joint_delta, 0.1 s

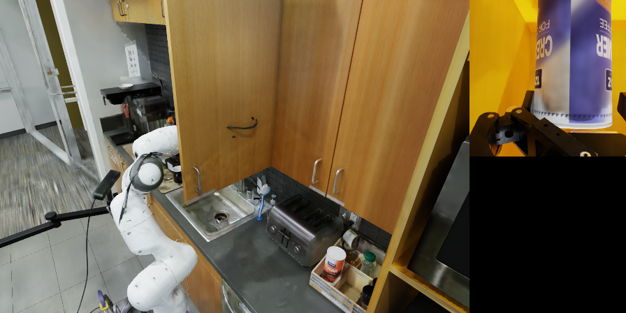R joints -74 -34 78 -93 10 149 24, 691 244 649, 89 -15 -42, 16 99 -1, 87. Camera -208 -630 1096, 55 69 -46, 78 -62 0

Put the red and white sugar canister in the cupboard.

R621472403432506492508500
